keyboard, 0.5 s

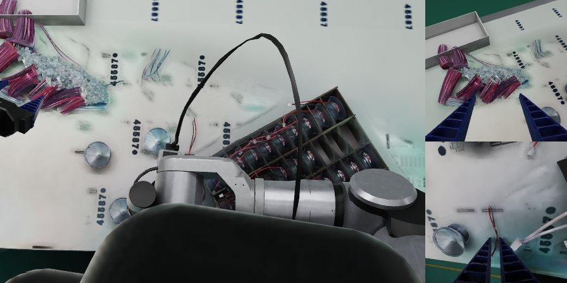R -107 883 31, -22 97 4, 97 23 -10, 14. L -341 748 243, 28 71 65, 92 0 -39, 71. Camera 895, 0 98 20, 100 0 0

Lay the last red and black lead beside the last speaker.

R> d4 r31 s1
